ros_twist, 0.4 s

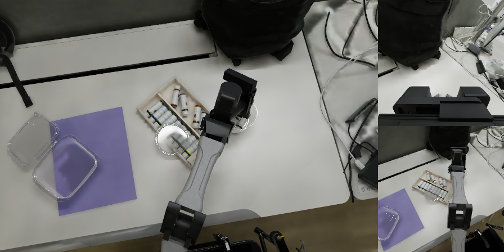R 572 -413 119, 52 -70 -49, -68 -68 26, 19. Camera 251 -164 1089, 27 -5 -96, -18 -98 0

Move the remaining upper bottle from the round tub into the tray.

twist: {linear: {x: 0.003, y: -0.001, z: 0.009}, angular: {x: -0.01, y: -0.02, z: -0.01}}
gripper: {position: 0.015}
